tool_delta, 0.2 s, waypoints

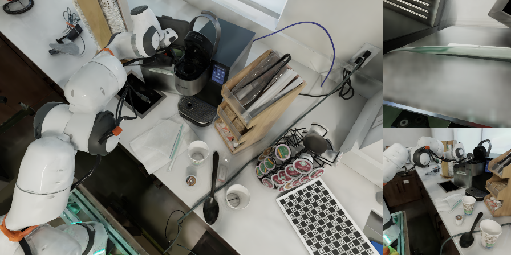R -90 765 703, 30 95 3, -93 28 24, 52. Camera 1166, 0 89 45, 100 0 0

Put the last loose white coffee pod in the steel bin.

R497491464500498499499
